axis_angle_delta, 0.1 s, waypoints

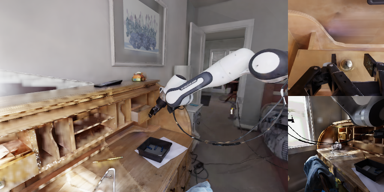R 853 19 196, 58 10 -81, -25 97 -6, 51. Camera 165 670 537, 75 -63 -21, -64 -77 -1

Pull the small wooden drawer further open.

position: 1.5 -0.3 -0.3; rotation: -0.57 -0.33 0.75 1.8; gripper: 5.1
